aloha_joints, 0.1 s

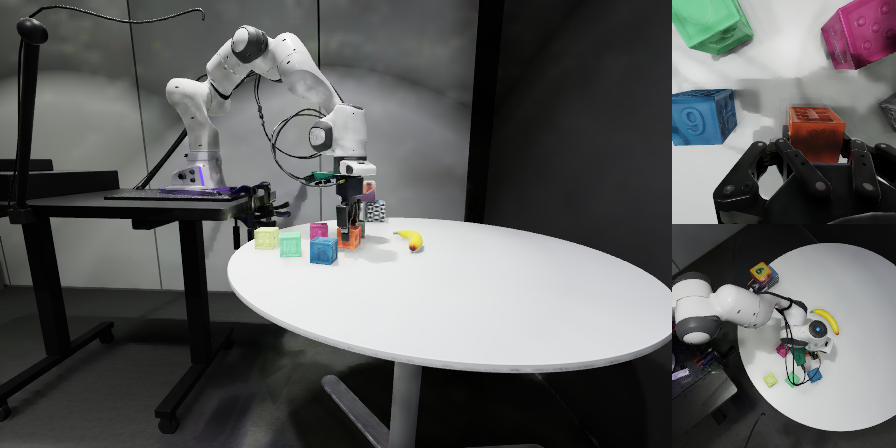R joints -20 59 -14 -89 21 143 -28, 567 -366 37, -1 2 -100, 30 96 1, 54. Camera 582 -1221 245, -6 98 -20, 100 6 0
[-0.357, 1.022, -0.243, -1.557, 0.361, 2.498, -0.480, 0.65]

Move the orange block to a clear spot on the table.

[-0.351, 1.038, -0.249, -1.545, 0.358, 2.513, -0.459, 0.16]
